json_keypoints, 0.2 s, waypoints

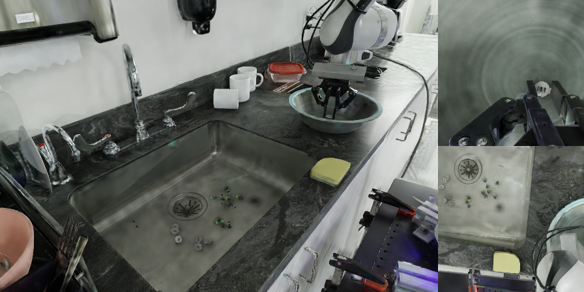R 385 -284 179, 1 0 -100, 99 13 1, 21. Camera 193 590 572, 50 -69 -52, -82 -57 -3
{"arm": {"points": [384.1, -283.3, 298.6, 364.4, -286.1, 178.5, 405.1, -281.0, 178.7]}}

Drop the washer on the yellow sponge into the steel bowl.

{"arm": {"points": [384.8, -283.5, 302.6, 354.8, -287.6, 182.6, 414.7, -279.5, 182.6]}}
